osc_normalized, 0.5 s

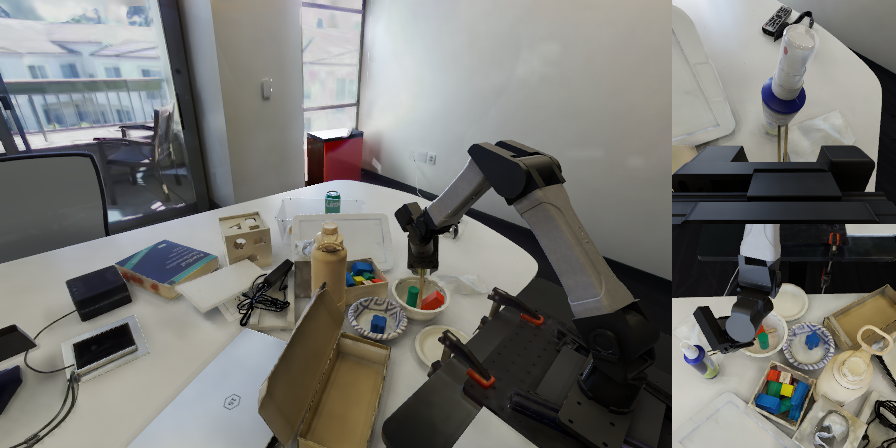R 444 -203 67, 24 -64 -73, -84 -52 17, 33. Camera 45 524 637, 65 -60 -47, -67 -74 3

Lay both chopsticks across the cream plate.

[0.001, 0.000, -0.002, 0.004, -0.002, 0.001, 0.13]
